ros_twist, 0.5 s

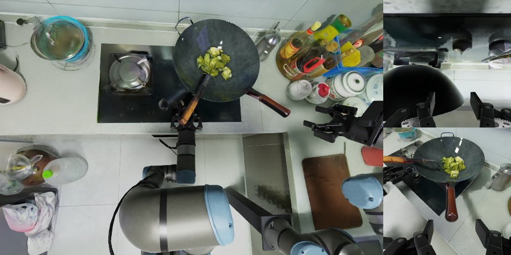R 538 -267 322, 48 46 -74, 69 -72 -1, 72. L 608 168 118, 96 -2 -27, 2 100 -2, 62. Camera 421 221 848, 14 -10 -98, -2 -99 10

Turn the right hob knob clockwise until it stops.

right_twist: {linear: {x: 0.000, y: 0.000, z: 0.000}, angular: {x: 0.00, y: 0.00, z: 0.00}}
right_gripper: {position: 0.072}
left_twist: {linear: {x: 0.039, y: 0.001, z: -0.092}, angular: {x: -0.10, y: 0.51, z: 0.94}}
left_gripper: {position: 0.056}
